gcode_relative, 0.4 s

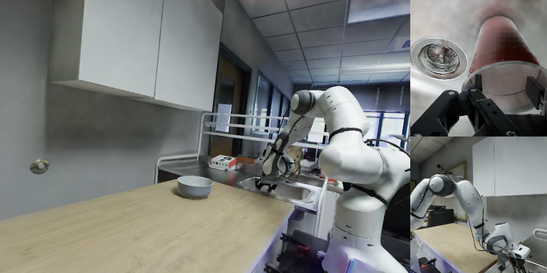R 421 -545 116, 21 -35 -91, 87 50 1, 57. Camera 84 736 496, 54 -84 -5, -83 -54 10

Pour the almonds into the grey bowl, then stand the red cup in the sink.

G91 G1 X0.4 Y0.5 Z-0.1 A0.0 B0.0 C0.0 S57.1
